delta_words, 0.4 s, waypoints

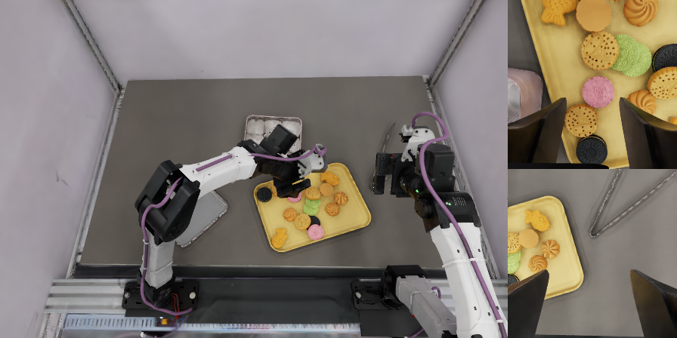R 316 768 402, -1 66 75, 100 0 0, 87. L 81 898 454, 63 77 5, 7 1 -100, 58. Camera 965, -4 87 49, 100 4 0

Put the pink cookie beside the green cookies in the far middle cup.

R right 0 tipaway 0 L right 1 down 4 near 5 tipnear 1 cw 1 open 1
